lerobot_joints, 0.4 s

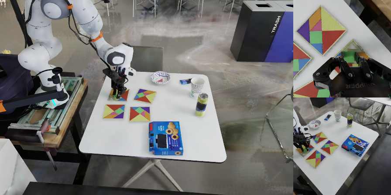R joints -20 18 31 -145 -31 139 -7, 364 65 27, -24 -24 -94, -71 70 0, 41. Camera 650 -979 920, -6 76 -65, 100 8 0
{"j1.pos": -19.6, "j2.pos": 17.6, "j3.pos": 31.4, "j4.pos": -144.6, "j5.pos": -30.9, "j6.pos": 138.6, "j7.pos": -6.8, "grip.pos": 46}

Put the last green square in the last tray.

{"j1.pos": -18.9, "j2.pos": 19.1, "j3.pos": 30.7, "j4.pos": -143.0, "j5.pos": -31.6, "j6.pos": 138.2, "j7.pos": -6.2, "grip.pos": 44}
